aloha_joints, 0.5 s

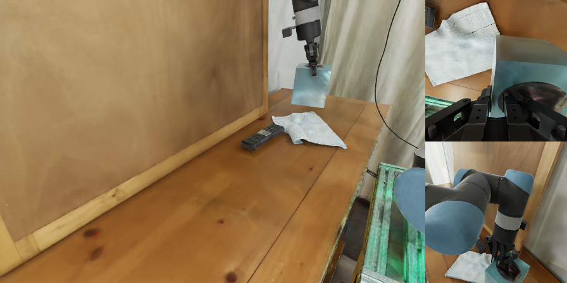R joints -224 -76 85 -92 -104 -60, 452 -338 177, -26 -8 -96, 29 -96 0, 13. Camera 232 609 360, 50 -75 -44, -83 -55 0
[-3.918, -1.320, 1.481, -1.597, -1.809, -1.051, 0.15]

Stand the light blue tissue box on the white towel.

[-3.765, -1.619, 1.853, -1.743, -1.844, -1.349, 0.00]
